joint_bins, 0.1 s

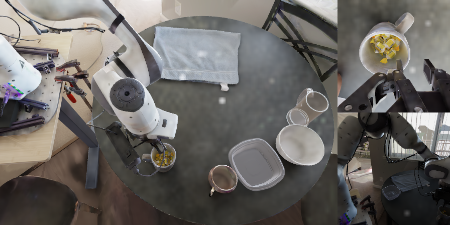R joints -6 35 -29 -107 34 137 -85, 557 -339 147, 12 5 -99, -50 86 -2, 36. Camera 586 -590 849, 3 45 -89, 100 -7 0

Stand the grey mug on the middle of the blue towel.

127 129 129 129 129 129 128 105
